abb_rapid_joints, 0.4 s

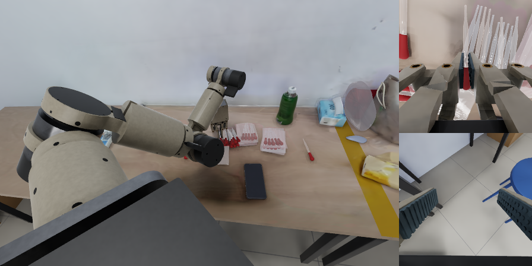R joints 118 -89 68 83 -10 -59 -153, 553 -425 -36, 67 0 -74, -2 -100 -1, 76. L joints -141 -102 72 -78 23 112 -45, 513 511 32, 1 0 -100, 87 -49 0, 6. Base. Head 52 52. Camera 148 45 684, 34 60 -72, 78 -61 -15
T_ROB_R: MoveAbsJ [117.7,-88.9,68.1,83.0,-10.3,-58.7,-153.1], vmax, fine, tool0;
T_ROB_R: g_MoveTo 75.6;
T_ROB_L: MoveAbsJ [-141.2,-102.4,71.9,-77.6,22.6,112.1,-44.9], vmax, fine, tool0;
T_ROB_L: g_MoveTo 5.8;
Set_base [0.0,0.0,0.0];
Set_head [51.9,51.9];

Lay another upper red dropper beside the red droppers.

T_ROB_L: MoveAbsJ [-140.3,-101.3,73.3,-85.5,23.2,117.3,-35.9], vmax, fine, tool0;
T_ROB_L: g_MoveTo 3.8;
Set_base [0.0,0.0,-0.1];
